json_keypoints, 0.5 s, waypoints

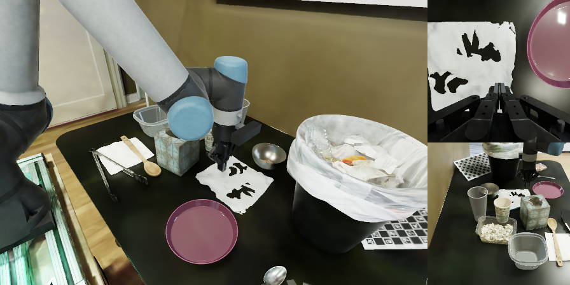R 485 -145 107, -1 0 -100, -99 -13 1, 1. Camera 133 -492 528, 55 61 -57, 76 -64 5
{"arm": {"points": [485.8, -144.5, 226.8, 495.6, -143.3, 106.8, 474.5, -146.0, 106.9]}}

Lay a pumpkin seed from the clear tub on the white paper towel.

{"arm": {"points": [497.9, -136.9, 219.6, 515.7, -130.5, 99.7, 480.0, -138.1, 99.6]}}
